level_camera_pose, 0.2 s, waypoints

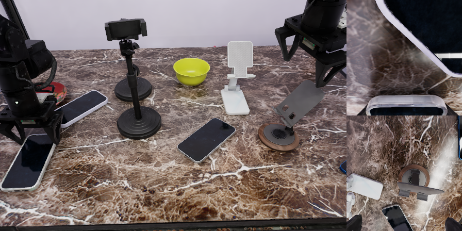R 262 253 430, 12 99 11, 31 7 -95, 94. L -323 421 391, 1 99 -13, 100 0 3, 76. Camera 435, -1 66 75, 100 1 0
R565563357512599511531507405094 L419605348501599487600500503076

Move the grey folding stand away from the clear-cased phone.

R567563353510599501516500401095 L419605348501599487600500503062
